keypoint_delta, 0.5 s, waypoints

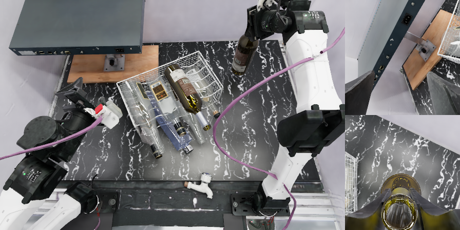R 266 502 556, -26 59 76, 90 -13 41, 29. L -230 462 288, 31 9 95, 49 84 -24, 77. Camera 789, -2 91 42, 100 2 0

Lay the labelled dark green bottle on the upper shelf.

R504450471509449534452447514 L501501500501503499497495500
